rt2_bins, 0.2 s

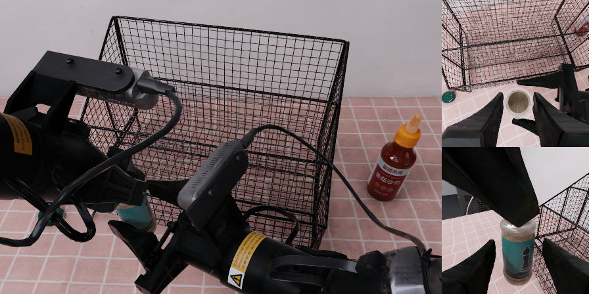R 260 110 163, 52 84 -16, 85 -52 2, 56. L 262 123 217, 50 -30 -81, -42 -91 7, 34. Camera 26 12 510, 69 1 -73, 0 -100 -2

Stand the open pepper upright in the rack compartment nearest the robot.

0 128 128 128 128 128 128 102 128 128 128 128 128 128 255
